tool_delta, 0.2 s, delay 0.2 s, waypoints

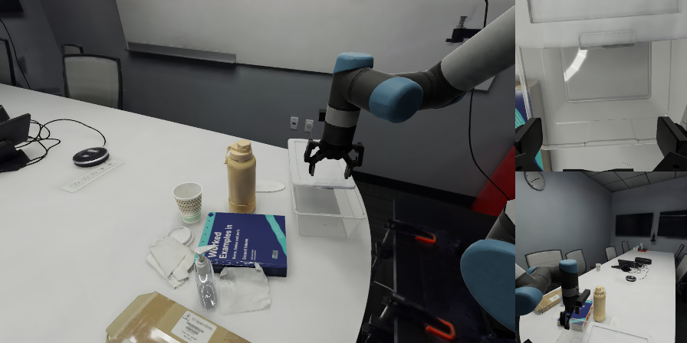R 204 389 564, 0 100 0, 99 0 -12, 85. Camera 597, 1 56 83, 100 -2 0

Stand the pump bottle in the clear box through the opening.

R413417468500500538500
